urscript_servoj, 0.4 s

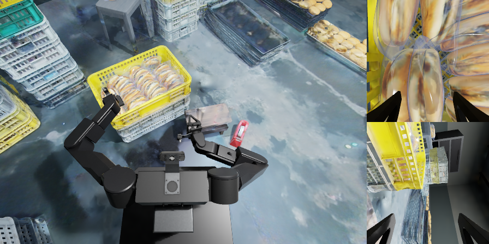R joints -30 40 60 -131 36 11 56, 391 -84 474, 95 31 -6, 9 -10 99, 76. L joints 63 -48 -66 82 80 61 -61, 554 385 386, 37 14 -92, 51 -86 8, 62. Camera -126 -44 1445, 46 0 -89, -1 -100 0
servoj([-0.5159, 0.6929, 1.0390, -2.2806, 0.6278, 0.1913, 0.9722]) # right
rq_move(62) # right
servoj([1.1034, -0.8354, -1.1489, 1.4357, 1.3912, 1.0726, -1.0628]) # left
rq_move(97) # left

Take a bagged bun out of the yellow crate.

servoj([1.0398, -0.7989, -1.1210, 1.3764, 1.4098, 1.0429, -1.0046]) # left
rq_move(96) # left
